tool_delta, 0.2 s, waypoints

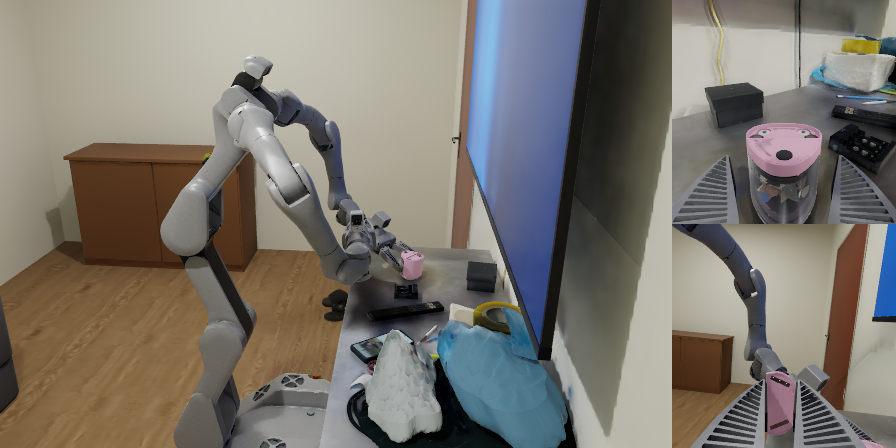R 76 662 1814, 5 3 100, 100 -8 -5, 30. L 258 842 1901, 65 34 -68, -72 0 -69, 108. Base. Camera 887, 0 34 94, 100 0 0

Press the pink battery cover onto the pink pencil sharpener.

R502502494495503506496 L500500500499499500501 B500500500
